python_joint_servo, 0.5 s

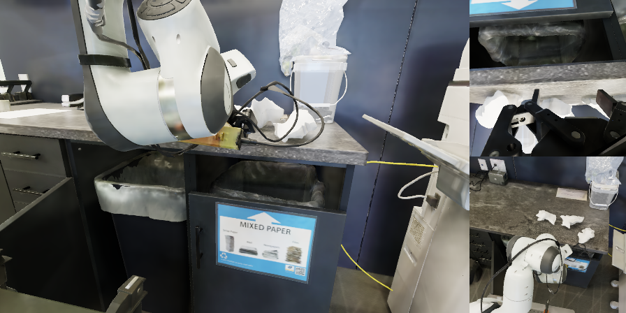R joints 1 31 -20 -146 -22 231 16, 587 -107 28, 79 -3 -61, 7 100 4, 88. Camera 35 -250 151, 93 21 -31, 23 -97 2
arm.servo_j([0.009, 0.535, -0.341, -2.541, -0.388, 4.034, 0.279])
arm.gripper.move(0.088)

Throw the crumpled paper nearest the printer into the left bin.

arm.servo_j([-0.127, 0.530, -0.347, -2.448, -0.484, 4.001, 0.304])
